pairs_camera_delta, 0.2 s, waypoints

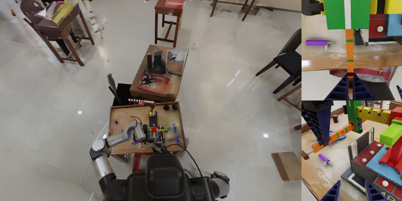R 23 382 1204, -68 -40 61, 71 -58 40, 35. L -75 352 1204, 4 47 88, 100 -3 -2, 8. Camera 1338, -2 -50 -87

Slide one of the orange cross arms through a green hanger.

R: position x=+0 y=+0 z=+0 grip=+1 | L: position x=+1 y=-4 z=+1 rotation rx=+0.0 ry=-0.1 rz=-0.1 grip=-8
